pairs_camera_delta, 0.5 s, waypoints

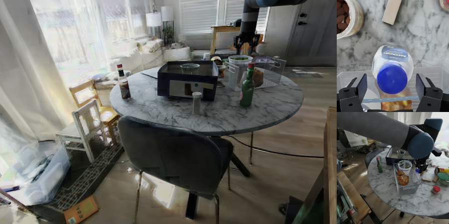R 428 -335 916, 6 87 49, 99 -11 7, 58. Camera 334, -7 -87 -49

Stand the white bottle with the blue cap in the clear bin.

position x=+2 y=+13 z=+6 rotation rx=-0.1 ry=+0.0 rz=+0.0 grip=+1
